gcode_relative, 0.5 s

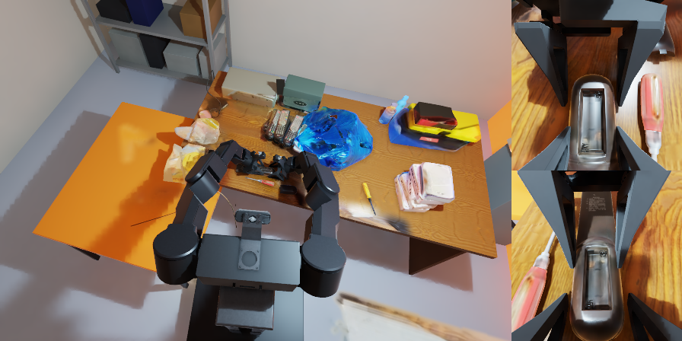R 549 -62 12, 3 81 -58, 100 -4 0, 56. L 549 -17 26, -2 -72 -69, -100 4 -1, 40. Camera -194 -16 1285, 50 2 -86, 8 -100 2

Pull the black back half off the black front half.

T1 G91 G1 X0.0 Y-0.1 Z0.5 A0.0 B0.0 C0.0 S13.8
T2 G91 G1 X0.3 Y0.7 Z-4.8 A0.2 B0.0 C0.3 S0.0
